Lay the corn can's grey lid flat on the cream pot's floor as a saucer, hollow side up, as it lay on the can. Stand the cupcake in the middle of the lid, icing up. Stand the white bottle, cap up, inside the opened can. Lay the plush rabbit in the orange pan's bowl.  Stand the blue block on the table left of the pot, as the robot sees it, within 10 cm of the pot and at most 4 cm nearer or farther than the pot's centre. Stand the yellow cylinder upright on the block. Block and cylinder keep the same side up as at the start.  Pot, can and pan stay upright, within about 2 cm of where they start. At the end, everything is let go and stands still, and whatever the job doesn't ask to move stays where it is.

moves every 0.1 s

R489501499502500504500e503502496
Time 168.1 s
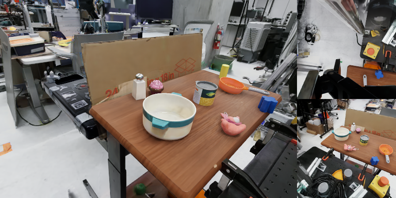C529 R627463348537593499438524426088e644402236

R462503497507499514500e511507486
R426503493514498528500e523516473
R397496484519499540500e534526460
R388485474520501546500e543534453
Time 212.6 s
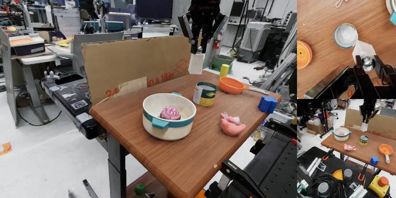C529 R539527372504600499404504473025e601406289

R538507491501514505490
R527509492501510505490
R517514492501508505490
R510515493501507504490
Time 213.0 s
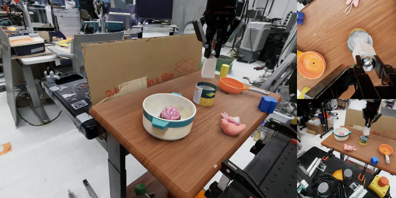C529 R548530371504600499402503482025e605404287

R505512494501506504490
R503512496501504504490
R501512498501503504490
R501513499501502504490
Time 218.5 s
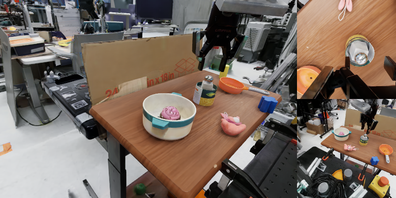C529 R548538366498600501400498494064e605404287

R520488445499515498510
R522493443499516497500
R522495445500516497500
R521498448501516498500
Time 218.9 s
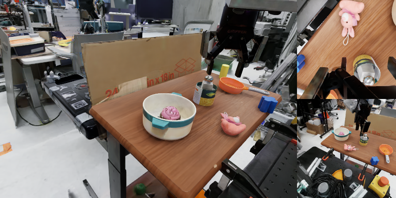C529 R551538352499600498400499510070e610401280

R519502450502515499500
R517511457502514499500
R515517465502512499500
R513517475502509499500
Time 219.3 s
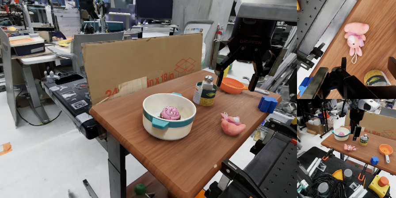C529 R555542341499600498403499523070e613399276

R510517484502507499500
R507516490502504498500
R504515493502503498500
R503515495501502498500
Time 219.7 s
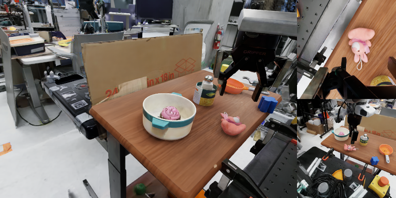C529 R556546339498600499404499526070e612400276

R502514496
R502511496
R502510496
R502510496
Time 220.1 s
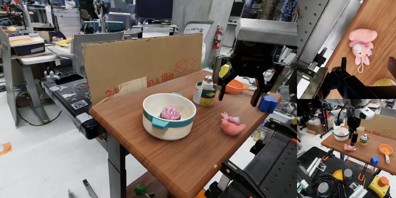C529 R556549339499600499404499527070e610400278

R501511496
R501509496
R501507496
R501504496
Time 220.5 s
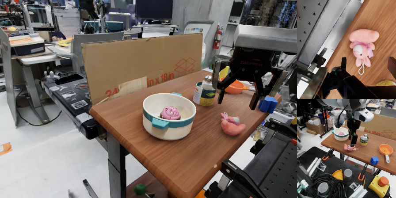C529 R556552339499600499404499526070e609401280

R501502496
R501501496
R500501496
R501501496
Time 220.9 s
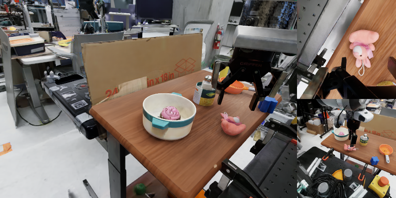C529 R556552338499600499404500527070e608401280

R501501497
R502500499
R503500500
R502499501
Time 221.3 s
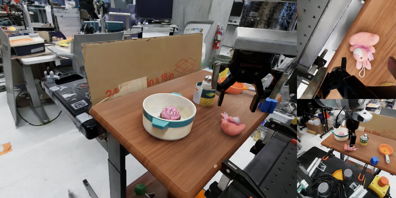C529 R556552337500600500404500528070e608401279

R502499501
R501499501
R501499501
hold
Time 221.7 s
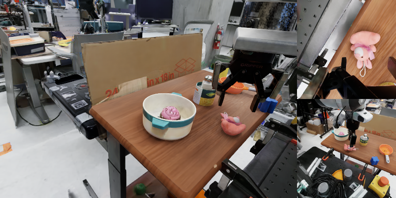C529 R557552338500600500404500528070e608401280

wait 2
R498507502500497500500
R497514503500495500500
R497516504500494500500
R498520503500495500500
R498520503499497500500
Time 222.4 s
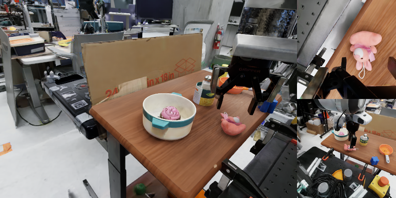C529 R556555338500600501403500525070e606402281

R498519502
R497518502
R496515503
R496514502
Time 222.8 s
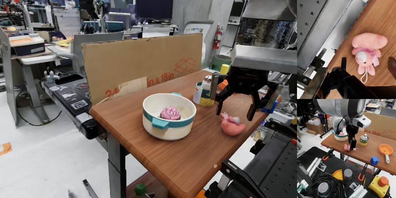C529 R557559338500600501403500524070e603404284

R496514502
R496514501
R496511501
R496509501
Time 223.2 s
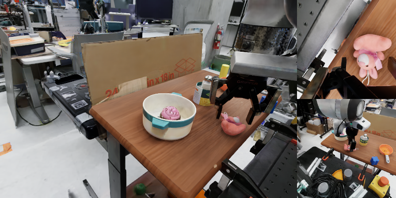C529 R557562338501600501403500524070e602405285

R495506501
R495504502
R495504502
R495504502
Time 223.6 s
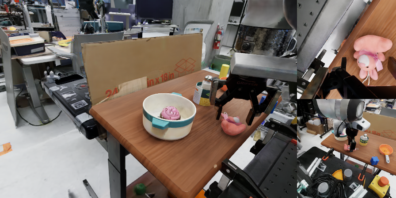C529 R557562337500600501403500523070e601405286

R495504502
R497503503
R499502503
R500501502
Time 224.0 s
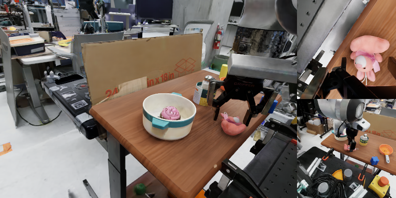C529 R556563338500600500403500523070e600406287

hold
hold
hold
hold
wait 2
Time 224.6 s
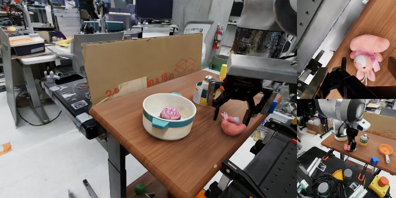C529 R556563338500600500403500523070e600406287

R501499499500500500460
R501499499500500500460
R501499499500500500460
R501499499500500500460
